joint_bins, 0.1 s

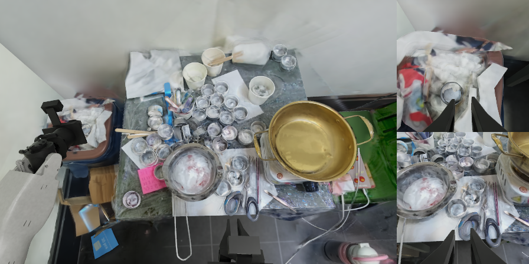R joints 37 -35 10 140 -40 -31 -38, 365 -222 117, 84 1 -54, 1 -100 0, 16. L joints 4 11 -11 -88 31 39 -29, 649 251 -51, 71 16 -68, 21 -98 -1, 17. Camera 366 -172 600, 37 5 -93, 3 -100 -4

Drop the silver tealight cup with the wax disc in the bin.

128 128 128 128 128 128 128 47 128 129 128 128 127 127 129 51
